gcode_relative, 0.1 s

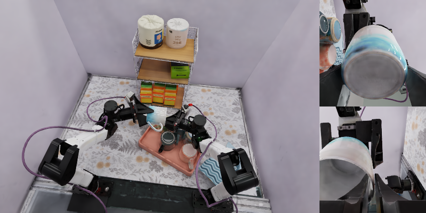R 308 -14 223, 37 93 -2, -4 0 -100, 7. L 309 39 264, 37 -93 -1, 0 -2 100, 86. Camera -115 -27 968, 56 4 -83, 10 -99 3

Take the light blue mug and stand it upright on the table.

T1 G91 G1 X0.9 Y-4.3 Z-0.5 A-0.5 B0.0 C0.2 S0.0
T2 G91 G1 X0.4 Y3.0 Z-0.3 A0.0 B-0.1 C0.1 S90.4
